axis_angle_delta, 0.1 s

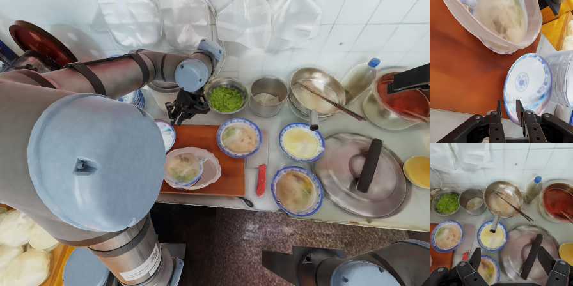R 373 -359 431, 48 1 -88, 3 -100 0, 88. L 476 209 107, -31 47 -83, -36 74 56, 26. Camera 73 0 744, 45 7 -89, 8 -100 -4

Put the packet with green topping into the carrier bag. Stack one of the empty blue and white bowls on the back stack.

left position: 0.7 0.0 -0.4; rotation: 0.57 -0.35 0.74 6.0; gripper: 2.6
